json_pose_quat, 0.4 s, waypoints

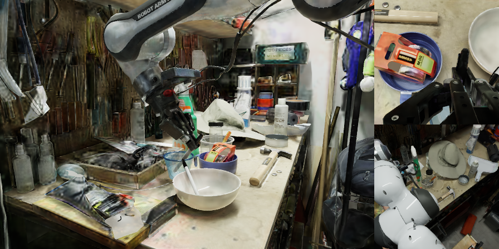R 585 -75 95, -62 0 -78, -1 100 1, 11. Camera 306 488 266, 46 -87 -19, -89 -46 -2
{"arm": {"position": [0.585, -0.075, 0.095], "rotation": [0.330, 0.005, -0.944, -0.004], "gripper": 0.011}}

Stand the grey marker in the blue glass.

{"arm": {"rotation": [0.330, 0.004, -0.944, -0.004], "gripper": 0.030}}
